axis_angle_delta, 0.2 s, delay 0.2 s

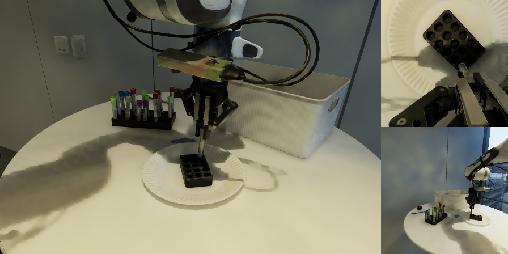R 426 -189 87, -5 6 -100, 23 97 5, 16. Camera -57 -355 346, 83 34 -44, 39 -92 3

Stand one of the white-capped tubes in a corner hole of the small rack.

position: 0.0 0.1 0.0; rotation: 0.94 0.33 -0.05 0.5; gripper: 3.0
